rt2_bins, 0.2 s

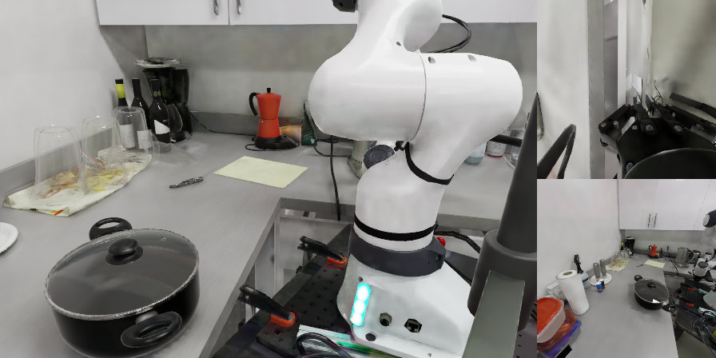R 72 -431 -69, -13 -49 -87, -32 84 -43, 17. Camera -123 498 491, 52 -76 -38, -82 -57 0

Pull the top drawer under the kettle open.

0 128 126 149 133 129 128 199
